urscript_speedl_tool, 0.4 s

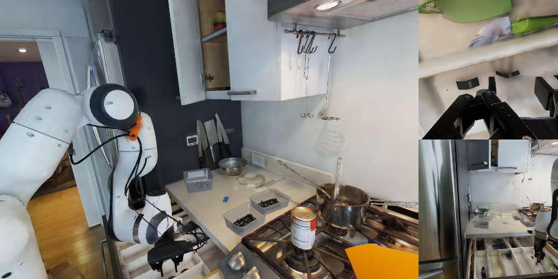R -222 686 652, -1 100 1, -95 -1 -30, 50. Camera 580, -2 25 97, 100 9 0

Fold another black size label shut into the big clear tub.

speedl(in_tool([0.000, 0.000, 0.022, 0.00, 0.00, 0.00]), a=5)
rq_move(108)
